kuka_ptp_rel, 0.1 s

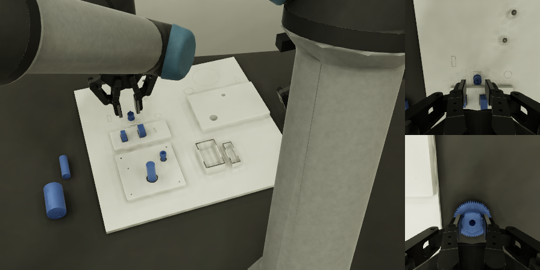R joints -202 -70 118 -138 -90 -31, 523 -321 33, 0 0 -100, 15 -99 0, 31. L joints -213 -62 99 -127 -90 -42, 584 32 58, -1 0 -100, 15 -99 -1, 29. Camera -126 4 716, 67 -12 -73, -17 -98 0

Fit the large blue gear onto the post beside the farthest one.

R: PTP_REL {A1 0.01, A2 -0.42, A3 -0.16, A4 0.62, A5 0.00, A6 0.09}
R: GRIP(0.0)
L: PTP_REL {A1 0.82, A2 -2.22, A3 2.97, A4 -0.76, A5 0.00, A6 0.83}
L: GRIP(29.0)
